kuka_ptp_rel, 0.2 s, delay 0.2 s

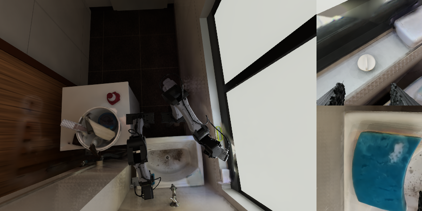R joints 7 125 77 -24 11 93, 455 -110 95, 33 -16 -93, -95 -5 -32, 91. L joints 33 64 41 -16 -16 -12, 255 360 295, 46 65 -61, 81 -59 -1, 40. Camera 133 -2 1228, -20 1 -98, 5 100 0

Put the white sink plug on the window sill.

R: PTP_REL {A1 0.01, A2 0.17, A3 0.03, A4 0.13, A5 -0.04, A6 -0.17}
R: GRIP(94.0)
L: PTP_REL {A1 -0.08, A2 0.04, A3 -0.09, A4 0.39, A5 -0.13, A6 0.02}
L: GRIP(40.4)
